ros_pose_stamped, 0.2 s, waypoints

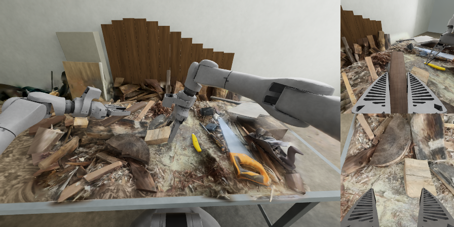R 436 32 123, -3 37 -93, 100 8 0, 119. L 514 267 208, 58 -68 -45, -76 -65 0, 47. Base. Camera -114 23 605, 83 0 -55, 0 -100 0
right_pose: {position: {x: 0.4357, y: 0.0319, z: 0.1230}, orientation: {x: -0.665, y: -0.722, z: -0.130, w: 0.140}}
right_gripper: {position: 0.1187}
left_pose: {position: {x: 0.5136, y: 0.2670, z: 0.2083}, orientation: {x: 0.775, y: -0.354, z: 0.476, w: 0.219}}
left_gripper: {position: 0.0472}
base: {forward: 0.0000, left: 0.0000, turn_left: 0.000}

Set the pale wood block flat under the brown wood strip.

right_pose: {position: {x: 0.4359, y: 0.0311, z: 0.1227}, orientation: {x: -0.666, y: -0.721, z: -0.130, w: 0.139}}
left_pose: {position: {x: 0.5135, y: 0.2679, z: 0.2072}, orientation: {x: 0.775, y: -0.353, z: 0.476, w: 0.219}}
left_gripper: {position: 0.0042}
base: {forward: 0.0097, left: 0.0014, turn_left: 0.002}
